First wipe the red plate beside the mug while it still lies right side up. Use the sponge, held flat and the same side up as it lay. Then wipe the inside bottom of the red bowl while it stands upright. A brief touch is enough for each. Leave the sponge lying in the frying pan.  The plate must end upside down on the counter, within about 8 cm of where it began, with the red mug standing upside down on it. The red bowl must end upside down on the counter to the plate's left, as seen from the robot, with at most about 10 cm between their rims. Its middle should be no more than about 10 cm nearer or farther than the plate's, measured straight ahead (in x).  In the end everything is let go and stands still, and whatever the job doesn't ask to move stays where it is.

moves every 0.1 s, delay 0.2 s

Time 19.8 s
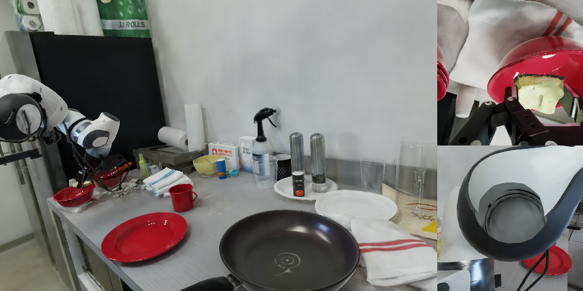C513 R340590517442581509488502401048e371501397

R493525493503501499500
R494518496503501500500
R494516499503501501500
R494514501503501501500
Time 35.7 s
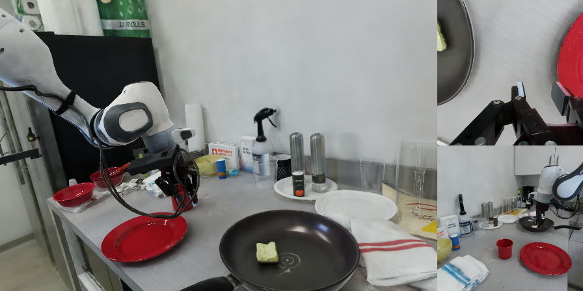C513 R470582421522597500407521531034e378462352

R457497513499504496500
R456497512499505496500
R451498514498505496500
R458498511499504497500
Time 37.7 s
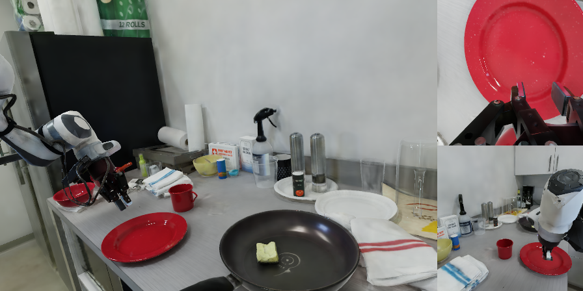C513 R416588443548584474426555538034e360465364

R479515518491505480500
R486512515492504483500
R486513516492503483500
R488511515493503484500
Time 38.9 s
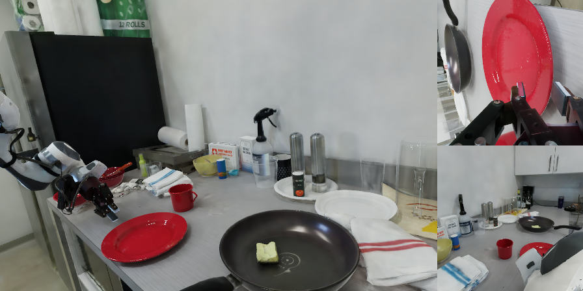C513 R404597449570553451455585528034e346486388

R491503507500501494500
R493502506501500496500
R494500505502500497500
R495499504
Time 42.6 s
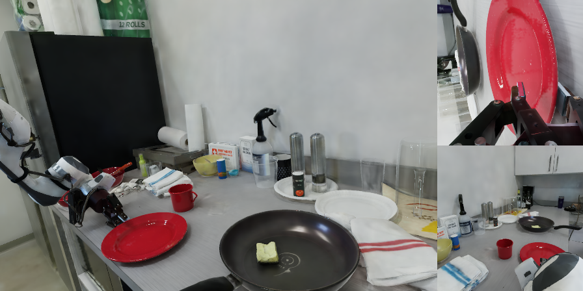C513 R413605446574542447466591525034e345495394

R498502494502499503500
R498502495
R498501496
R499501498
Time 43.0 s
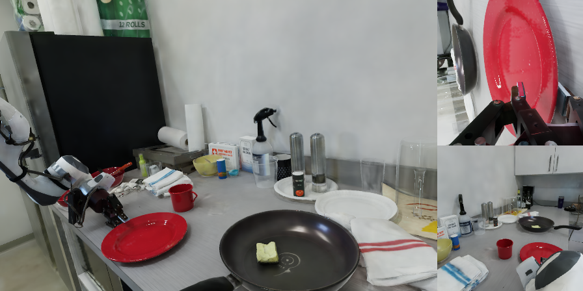C513 R413606445574544449464590525034e345493393

hold
hold
hold
hold
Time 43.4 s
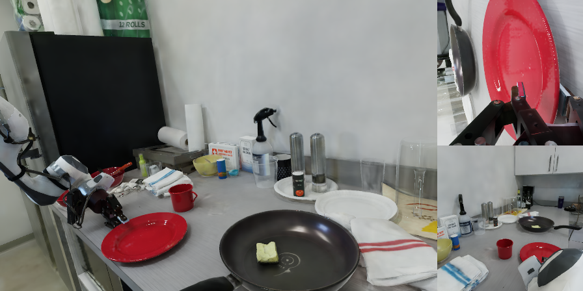C513 R413606444573545449463589526034e346492392

hold
R499501501500500500466
R499501501500500500466
R499501501500500500469
R501499501500500500478
R503499501500501500487
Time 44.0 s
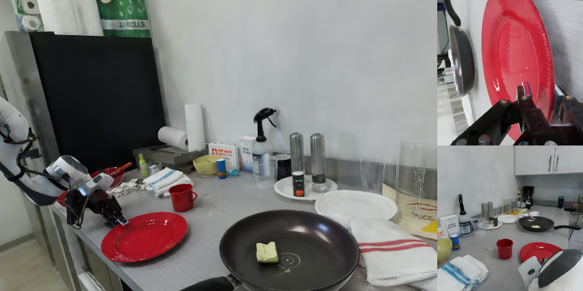C513 R412606444573545450463589526022e346492392

R503499501500501500494
R502499501500501500494
R502499501500501500494
hold
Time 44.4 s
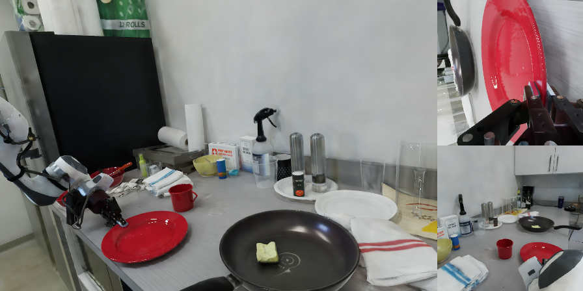C513 R412606444573546450463589526006e346492392

hold
hold
hold
R498482501500499504494
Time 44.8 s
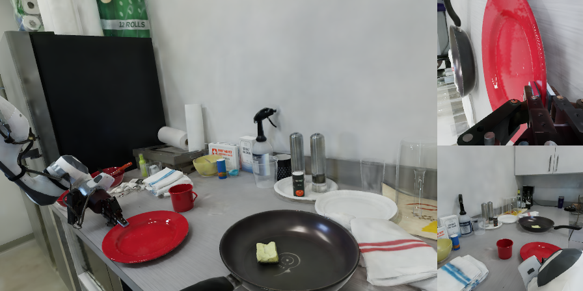C513 R413606444573546449463589526006e346492392

R498464501501498509494
R498449499500494516494
R497440495499491522500
R497442488498488526500
R497446482497486526500
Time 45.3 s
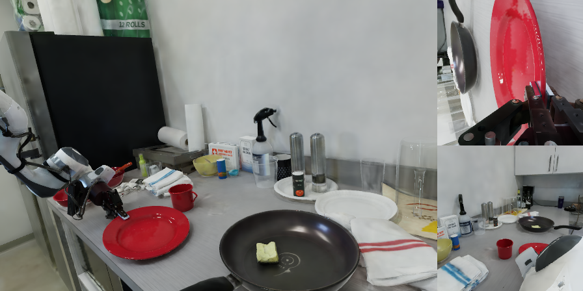C513 R414598446571550451457587525004e348487389

R497452479496484525500
R496457478495483525497
R496461479494481524497
R496463480494480523497
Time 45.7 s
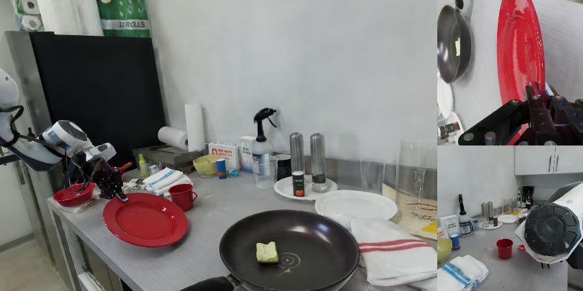C513 R415583445563565457435574517004e354473376

R497465481495479522497
R497466482495479521497
R498468482495478520497
R498470483495477519497
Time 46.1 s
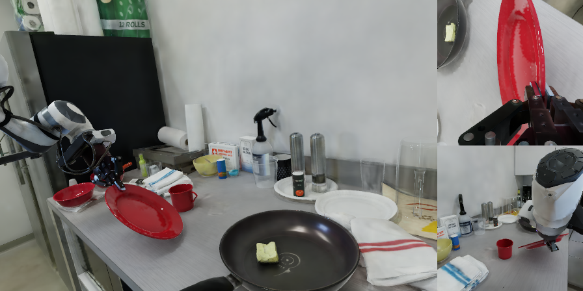C513 R416573442554575462419558500004e359464363

R498473485494476517497
R498475486494475516497
R499478487494475515497
R499480488494475515497
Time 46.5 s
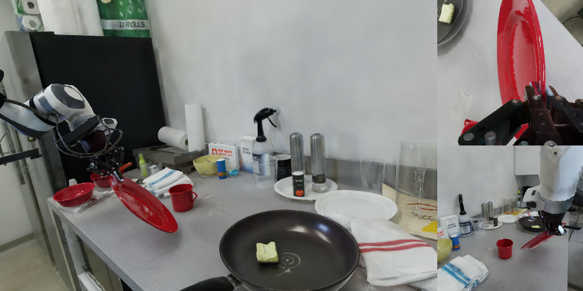C513 R418564438547582467412542479004e362460353

R500482488494474514497
R500482489494474513497
R500484489493474513497
R500484490493474512497
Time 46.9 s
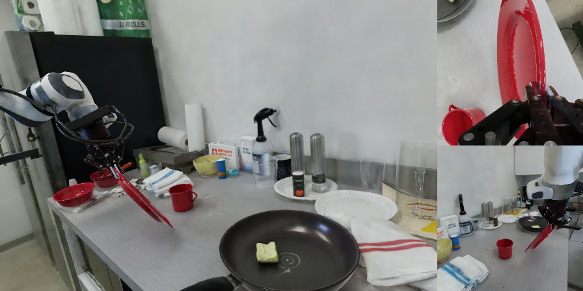C513 R419559436542586471413528459004e363458347

R501485491493474511497
R501486491492474511497
R500487491491474510497
R500487491490474510497
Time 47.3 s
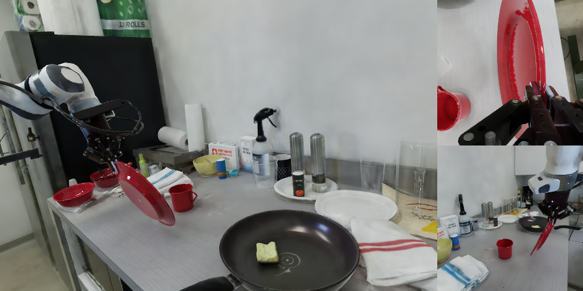C513 R421555434538589474425513435004e364457343

R500487491489475509497
R500487492488475508497
R500487494487475507497
R500486496487475506497
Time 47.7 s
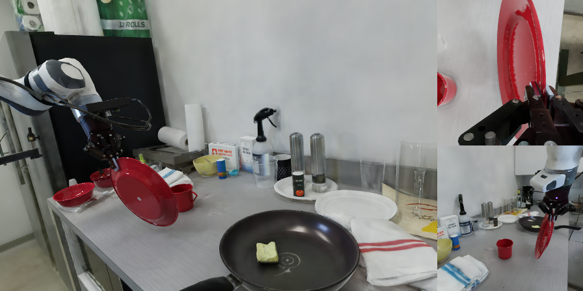C513 R422553433536590474444499417004e364456341

R501487498486475505497
R501487500486475504497
R501488501485475502497
R502489503484475501497
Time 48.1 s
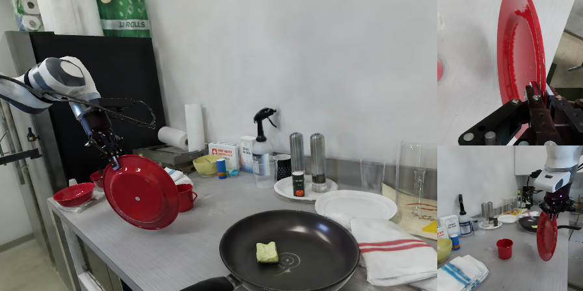C513 R422551431536589472465485407004e364456341

R502491505483475499497
R502493507482476499497
R502495508480476498497
R501497509479477497497
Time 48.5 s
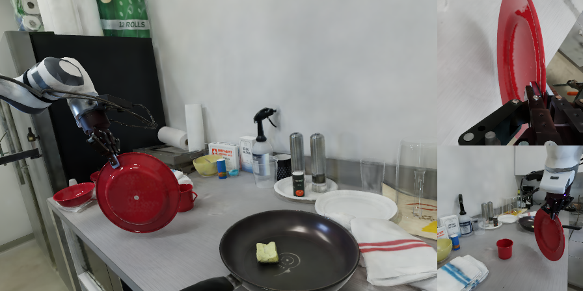C513 R422550431539587470486474405004e364456341

R501498510478478496497
R500500511478479496497
R499501512477480495497
R499503513476481494497
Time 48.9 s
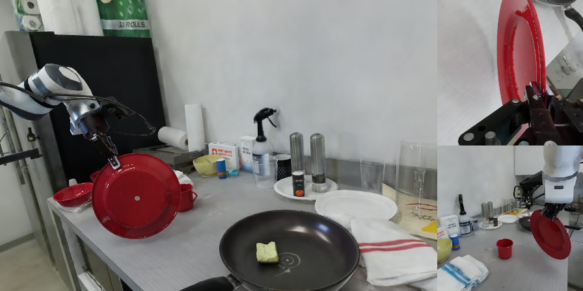C513 R422552432547581464509455411004e363458347

R498505514476482493497
R498507515475483492497
R498510515474485491497
R498512515474486490497
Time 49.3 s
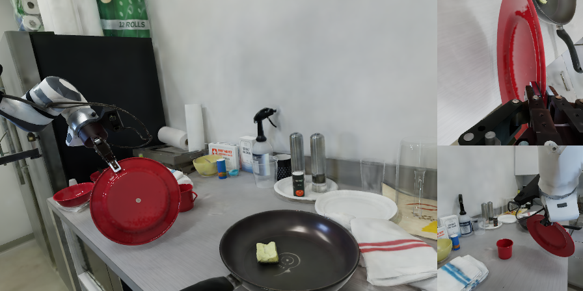C513 R420555434556571457522437425004e361461356

R497516516473487490497
R497518517473488489497
R497521517472489489497
R497523518472490488497
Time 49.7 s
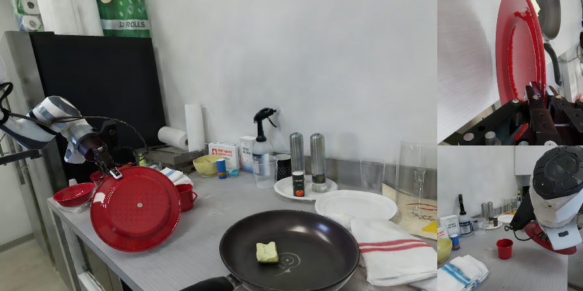C513 R419562437566556450526421445004e358467368

R497524518472491488497
R497522518474492488497
R497515516480494490497
R498511514485496491497
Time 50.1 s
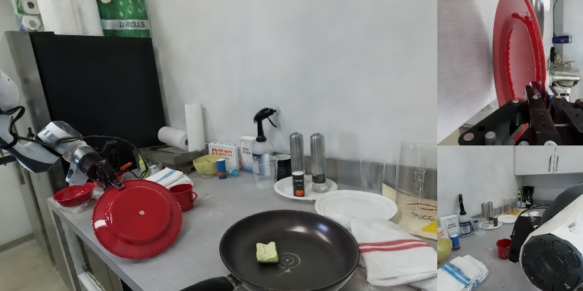C513 R417572439575537445523408469004e354477381

R498508512488497493497
R499505510490497494497
R499501509492497495497
R499501508494498495497
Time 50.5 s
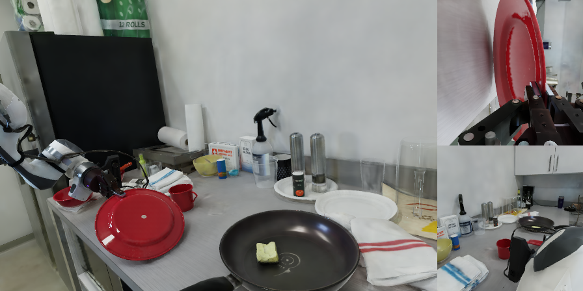C513 R417578442579524443518403483004e351487389

R499501507495498495497
R498501506495498495497
R498503506495498495497
R498504506495498495497
